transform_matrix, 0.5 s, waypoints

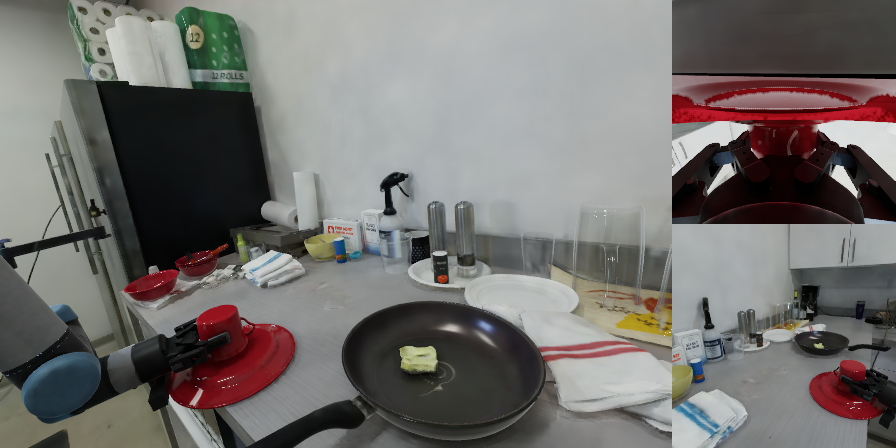R 465 58 80, 93 -34 11, 34 94 0, 82. Camera 272 -533 392, 66 71 -22, 70 -70 -14
matrix: 0.101 0.341 0.935 0.465 -0.034 0.940 -0.339 0.058 -0.994 0.002 0.106 0.080; gripper: 0.082

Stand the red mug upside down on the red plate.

matrix: 0.101 0.341 0.935 0.465 -0.034 0.940 -0.339 0.058 -0.994 0.002 0.106 0.069; gripper: 0.085
